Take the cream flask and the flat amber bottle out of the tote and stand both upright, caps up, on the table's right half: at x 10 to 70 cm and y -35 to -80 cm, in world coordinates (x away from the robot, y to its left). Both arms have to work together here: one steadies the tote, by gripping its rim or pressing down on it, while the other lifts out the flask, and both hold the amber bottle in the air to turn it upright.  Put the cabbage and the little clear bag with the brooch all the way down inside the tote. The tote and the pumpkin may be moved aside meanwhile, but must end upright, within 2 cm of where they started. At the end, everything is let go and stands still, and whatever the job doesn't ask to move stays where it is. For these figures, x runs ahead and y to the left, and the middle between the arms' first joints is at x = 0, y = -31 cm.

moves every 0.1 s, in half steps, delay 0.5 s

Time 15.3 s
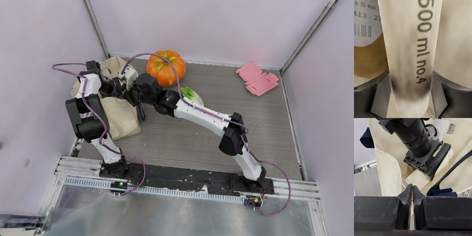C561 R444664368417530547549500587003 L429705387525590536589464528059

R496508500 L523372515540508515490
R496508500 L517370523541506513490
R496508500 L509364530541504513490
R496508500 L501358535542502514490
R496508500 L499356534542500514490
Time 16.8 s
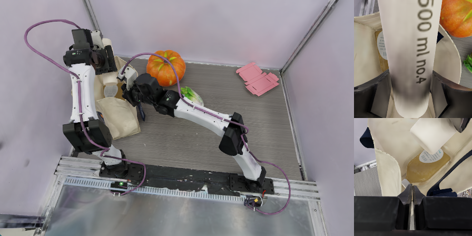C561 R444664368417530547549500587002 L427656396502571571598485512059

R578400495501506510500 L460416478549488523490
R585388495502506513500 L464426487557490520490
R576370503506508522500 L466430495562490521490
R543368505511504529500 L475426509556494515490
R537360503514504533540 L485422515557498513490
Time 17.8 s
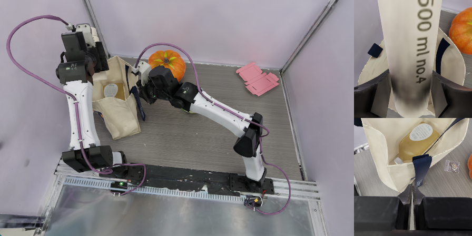C561 R464658366425544548555501584007 L420639387483551584598499521059

R559364501515506536500 L579416503547532501490
R540372497516504534500 L567426499541528500490
R545366498519504536500 L568426497540530497490
R548366497519506536500 L571426496541530496490
R558372494519506536500 L585430492542536494490
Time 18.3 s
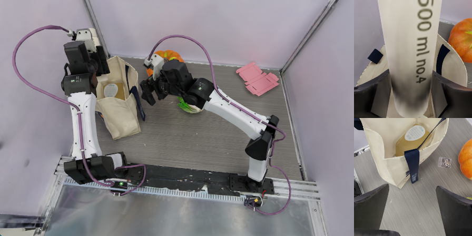C561 R475650365425542551558503582081 L421640387482540590598499520059

R541376496519504536500 L573430492540530495490
R548372497521504537500 L571426492541530493490
R550372496521506537500 L571424492543532492490
R561378493521506537500 L584428489543536492490
R544384495522504535500 L570428489539530492490
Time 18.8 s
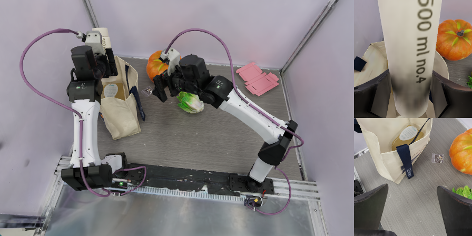C561 R487642364427540555562506578082 L432640387497533594600496505059

R548378492523504536500 L571424487540532490490
R551378491523504538500 L571422487543532489490
R562384491523506538500 L582426484543536489490
R546388491522504535500 L569428483540530490490
R551382491524504534500 L569424483541532488490
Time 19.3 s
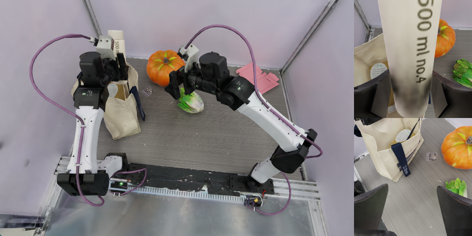C561 R500635363428536559566509575082 L445640385514528595599493487058

R550380489526504535500 L570422482542532487490
R562386487524504534500 L582424477542536487490
R550394489524504531500 L567424478539532487490
R525400491525500530500 L574422475540534486490
R498414495523496524500 L577422472542536482490
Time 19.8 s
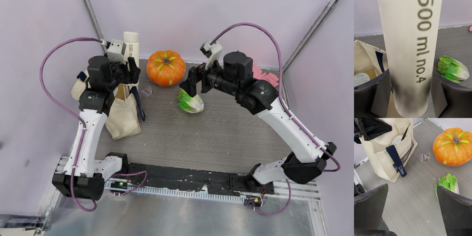C561 R513627361430529565570513570082 L457641384531522592595491470058

R484428500521494521500 L580424471542536482490
R484430505521496521500 L592426466542542482490
R485428506522496522500 L590420465543542480490
R485430506523496520500 L584420469543540480490
R487432507522498519500 L588426469541542479490
